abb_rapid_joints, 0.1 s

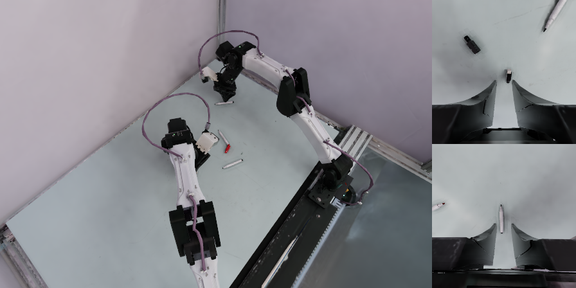R joints -9 154 148 -69 -22 -55, 550 -357 44, 31 34 -89, 75 -66 1, 36. L joints -35 147 136 -68 16 58, 417 -11 41, -1 -32 -95, -100 7 -2, 35. Camera 110 202 834, 33 -38 -86, -76 -65 0
T_ROB_R: MoveAbsJ [-9.0,153.9,148.0,-68.8,-22.0,-55.5], vmax, fine, tool0;
T_ROB_R: g_MoveTo 36.3;
T_ROB_L: MoveAbsJ [-35.4,147.3,135.5,-68.0,15.5,57.9], vmax, fine, tool0;
T_ROB_L: g_MoveTo 35.3;

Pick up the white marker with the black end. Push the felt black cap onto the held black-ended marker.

T_ROB_R: MoveAbsJ [-8.7,154.2,149.2,-71.8,-21.7,-56.8], vmax, fine, tool0;
T_ROB_R: g_MoveTo 35.4;
T_ROB_L: MoveAbsJ [-36.1,148.5,138.6,-71.9,15.4,59.9], vmax, fine, tool0;
T_ROB_L: g_MoveTo 35.0;
